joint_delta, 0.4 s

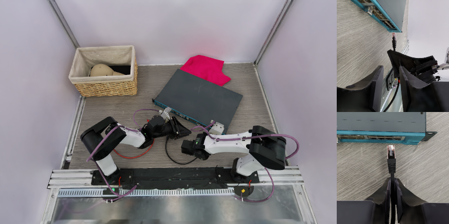R joints 68 84 40 -61 51 105, 164 -189 47, 67 -43 -61, -51 -86 5, 4. L joints -51 99 31 48 16 -75, 204 -70 88, 35 -88 -32, -2 -35 93, 25. Camera -174 6 951, 50 2 -87, -1 -100 -3

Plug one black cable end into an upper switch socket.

R484516491535521490496 L500500500499500500501
